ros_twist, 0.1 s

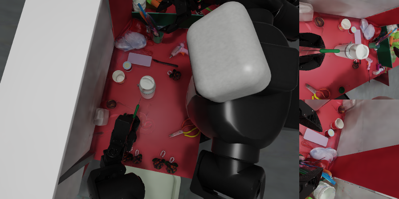R 272 -329 270, 78 24 -57, 30 -96 0, 92. L 287 131 290, -9 -59 -80, -99 15 0, 11. Camera 215 131 996, 3 -12 -99, -98 -18 0

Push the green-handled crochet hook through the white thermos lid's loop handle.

right_twist: {linear: {x: 0.000, y: 0.000, z: 0.000}, angular: {x: 0.00, y: 0.00, z: 0.00}}
right_gripper: {position: 0.092}
left_twist: {linear: {x: 0.003, y: 0.001, z: 0.001}, angular: {x: -0.01, y: 0.01, z: 0.03}}
left_gripper: {position: 0.004}
